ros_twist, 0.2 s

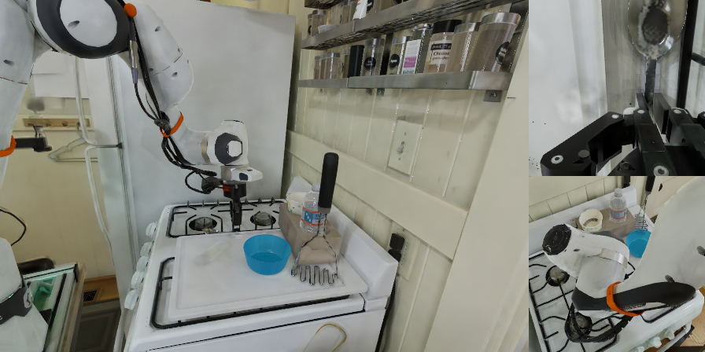R 538 154 48, -3 -19 -98, 27 95 -19, 11. Camera 259 -536 493, 45 83 -32, 89 -46 6

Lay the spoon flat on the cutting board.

twist: {linear: {x: -0.023, y: -0.086, z: 0.137}, angular: {x: 0.03, y: 0.01, z: 0.01}}
gripper: {position: 0.000}
